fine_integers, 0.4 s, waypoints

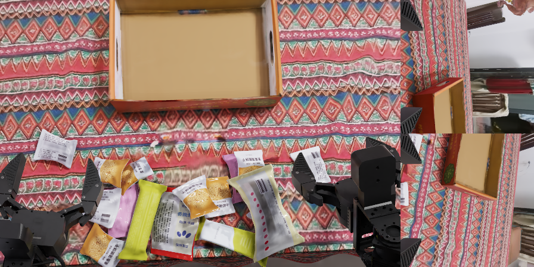R 355 -214 130, 73 11 -67, 17 -99 2, 108. L 374 240 118, 96 -13 -26, -14 -99 -2, 108. Camera 154 14 1016, 26 -1 -97, -5 -100 0
35462,-21396,13020,-28178,-2552,-12453,10780,37431,23970,11793,24392,-1900,18679,10780

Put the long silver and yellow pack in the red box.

30097,-13591,9028,-30034,-4636,-5859,10780,37431,23970,11793,24392,-1900,18679,10780
